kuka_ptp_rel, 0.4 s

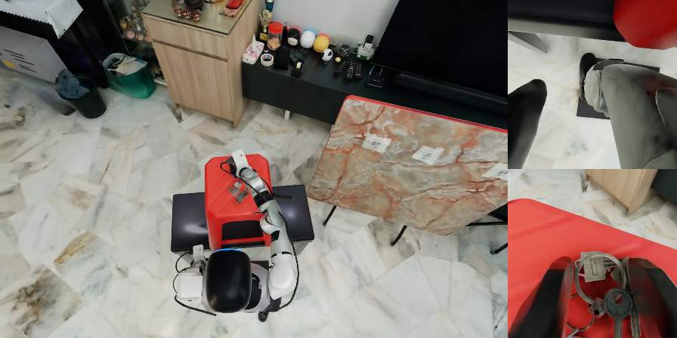R joints -83 -10 37 64 53 42 2, 487 17 509, 71 38 -59, 47 -88 0, 34. L joints -9 7 12 82 -1 -7 -9, 173 183 104, 43 -4 -90, 12 -99 10, 76. Camera -90 -41 1529, 48 -2 -88, -1 -100 1

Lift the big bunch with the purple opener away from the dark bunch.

R: PTP_REL {A1 1.12, A2 2.55, A3 -0.78, A4 0.69, A5 0.06, A6 -4.40, A7 -3.42}
R: GRIP(27.8)
